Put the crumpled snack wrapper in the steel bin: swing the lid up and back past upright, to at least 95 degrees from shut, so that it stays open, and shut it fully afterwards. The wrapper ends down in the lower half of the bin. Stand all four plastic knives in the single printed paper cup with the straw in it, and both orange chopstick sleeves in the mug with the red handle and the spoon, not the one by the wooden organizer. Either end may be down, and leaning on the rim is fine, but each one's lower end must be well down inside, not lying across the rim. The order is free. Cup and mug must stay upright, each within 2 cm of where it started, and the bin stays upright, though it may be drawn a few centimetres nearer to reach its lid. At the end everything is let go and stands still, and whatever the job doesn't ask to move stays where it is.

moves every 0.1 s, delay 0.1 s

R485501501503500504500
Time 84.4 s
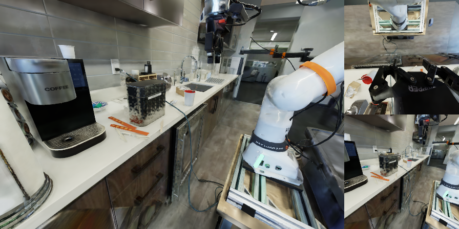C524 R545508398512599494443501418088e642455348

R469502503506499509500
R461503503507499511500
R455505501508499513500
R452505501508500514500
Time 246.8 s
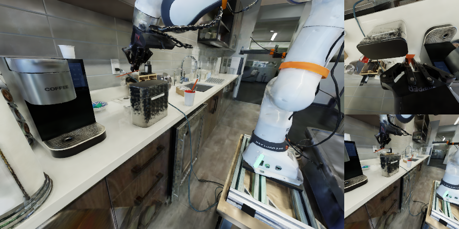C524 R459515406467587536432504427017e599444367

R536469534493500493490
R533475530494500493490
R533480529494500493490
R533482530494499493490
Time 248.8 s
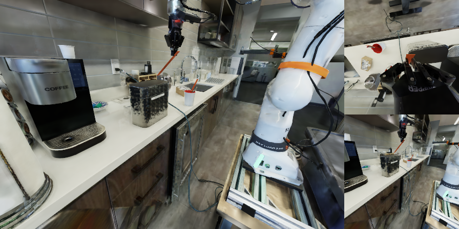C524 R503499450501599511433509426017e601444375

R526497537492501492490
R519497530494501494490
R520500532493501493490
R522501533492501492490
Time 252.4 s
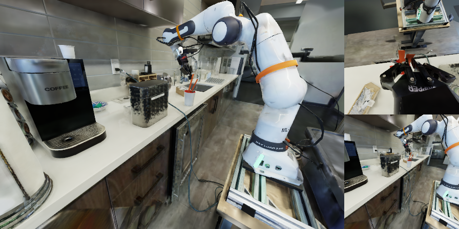C524 R537536496548583471438508422017e567473418

R501503506504502500490
R501501506505503500518
R501500506505503500518
R501500505505503500518
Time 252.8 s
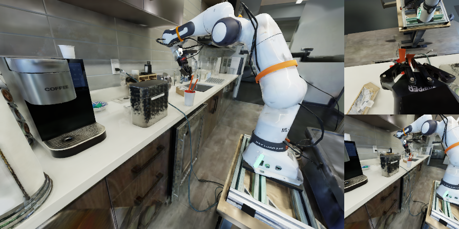C524 R537538496548583471438508422018e567473419

R502499505504502500517
R502499503503502500508
R503498502
R503497500
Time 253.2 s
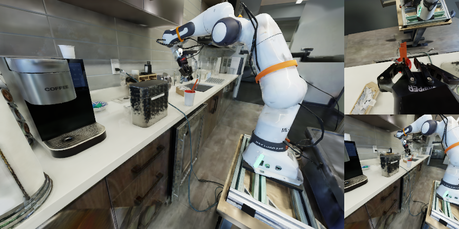C524 R537538498547584472436510423035e567473419

R502497499
R501497498
R501498498
hold
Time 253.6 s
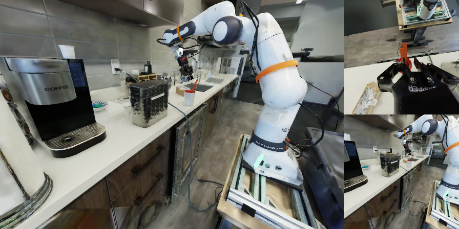C524 R537538498547584473436511424035e568472418

hold
hold
hold
hold
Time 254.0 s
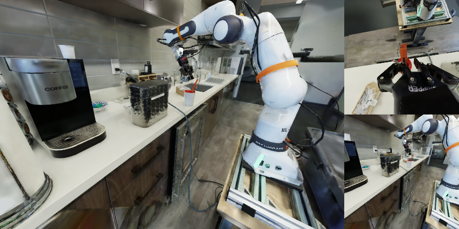C524 R537537497547584473436511424035e568471418

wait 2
R494483496502499502540
R488466490503499504540
R485457479506499509540
R483453469508499514540
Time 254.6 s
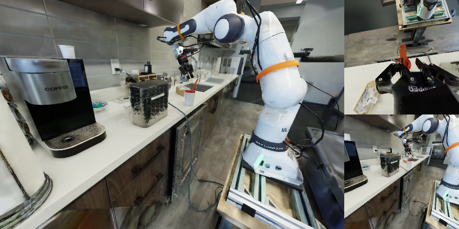C524 R536534497546585474437511424052e569469416

R485457459509499518532
R487463450509500522523
R493477457506501517514
R500490467502501511505
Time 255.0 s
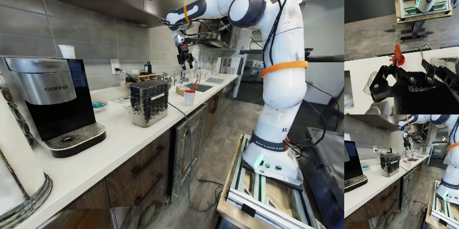C524 R530520489532594486437510423086e577458405

R502502480499501506500
R500509490498501503500
R497510495498502502500
R495507497498502502500
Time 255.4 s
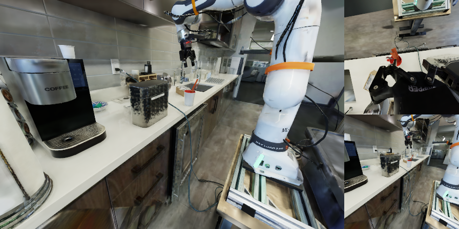C524 R531518483527595488437508423088e584451397

R496502498499501502500
R497499500
R499498501
R500497501
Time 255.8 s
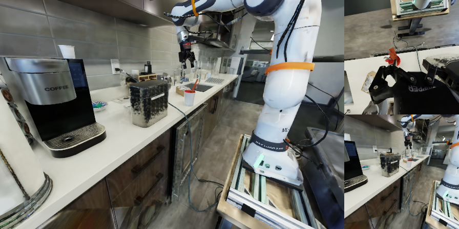C524 R530520482526596487436507424088e584451397

R500497501
R500497501
R499498501
R499498501
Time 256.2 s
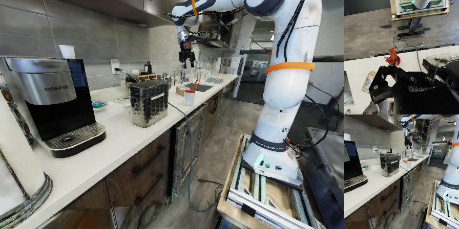C524 R530519483525596486435506424088e584451397

hold
hold
hold
hold
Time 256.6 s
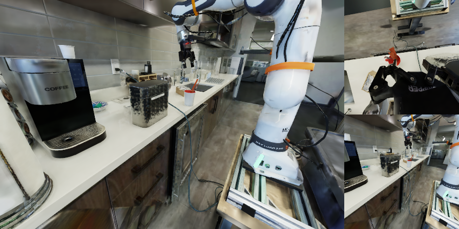C524 R530519483525596487435506424088e584451397

hold
hold
hold
hold
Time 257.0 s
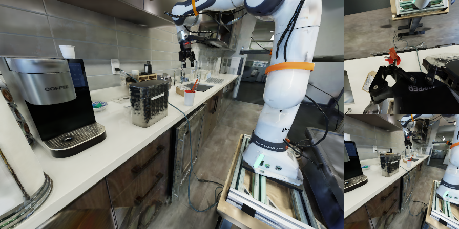C524 R530519483525596487435506424088e584451397

hold
hold
hold
hold
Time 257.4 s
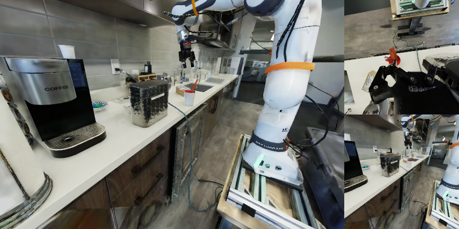C524 R530519483525596487435506424088e584451397

hold
hold
hold
hold
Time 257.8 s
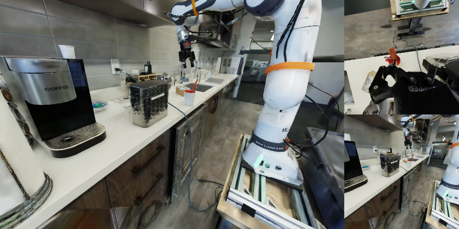C524 R530519483525596487435506424088e584451397

done
